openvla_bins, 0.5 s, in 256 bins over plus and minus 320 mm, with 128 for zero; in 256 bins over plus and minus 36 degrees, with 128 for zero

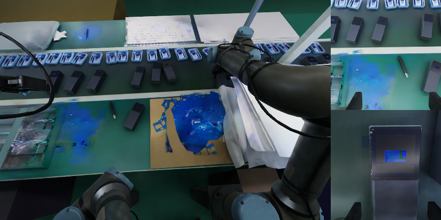R 372 -210 917, 0 50 87, 99 9 -5, 87. L -384 -62 403, -3 -2 100, 100 -5 3, 88. Camera 746, 0 -46 -89

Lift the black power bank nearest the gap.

128 128 128 128 128 128 83 128 128 128 128 128 128 255
